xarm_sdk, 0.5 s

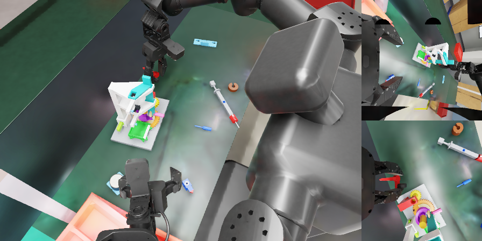R 529 -257 80, 2 6 -100, 27 96 6, 48. L 296 137 191, 40 -58 -71, -82 -57 0, 108. Camera 101 321 886, 25 -46 -85, -88 -47 0
right.set_servo_cartesian([529.1, -256.7, 80.2, 176.4, 0.4, 164.4])
right.set_gripper_position(378)
left.set_servo_cartesian([295.8, 136.7, 190.7, 179.7, -44.6, -54.9])
left.set_gripper_position(848)

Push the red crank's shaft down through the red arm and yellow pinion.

right.set_servo_cartesian([526.5, -251.7, 106.9, 163.9, -7.8, 149.1])
right.set_gripper_position(40)
left.set_servo_cartesian([295.6, 136.7, 190.7, 179.7, -44.6, -55.0])
left.set_gripper_position(850)
